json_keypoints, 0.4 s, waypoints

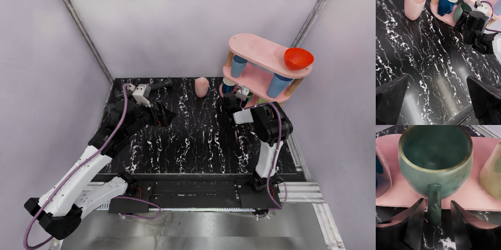R 472 -293 73, 74 -61 -28, -63 -78 3, 39. L 246 115 311, 76 -57 -29, -44 -80 41, 87. Camera -136 21 855, 51 0 -86, -2 -100 -2
{"right": {"points": [382.8, -220.4, 106.3, 490.6, -270.4, 72.5, 453.6, -316.4, 74.1]}, "left": {"points": [154.3, 183.6, 346.6, 222.3, 71.9, 333.1, 269.9, 157.8, 289.5]}}

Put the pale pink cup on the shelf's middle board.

{"right": {"points": [385.4, -220.1, 113.5, 493.5, -271.4, 82.8, 456.0, -316.9, 83.3]}, "left": {"points": [154.3, 183.6, 346.7, 222.3, 71.9, 333.4, 269.9, 157.7, 289.7]}}
